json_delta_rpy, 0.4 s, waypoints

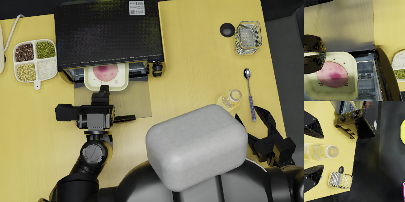R 215 -242 212, 88 23 -42, 26 -97 0, 59. L 362 197 102, 55 -6 -83, 83 -11 55, 3. Camera 82 71 1339, 18 -2 -98, -12 -99 0

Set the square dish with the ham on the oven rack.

{"right": {"position": {"x": 0.0, "y": -0.2, "z": 0.0}, "grip": 0.65}, "left": {"position": {"x": 25.8, "y": -7.1, "z": -4.8}, "rotation": {"roll": -0.7, "pitch": -0.4, "yaw": 2.6}, "grip": 0.00}}
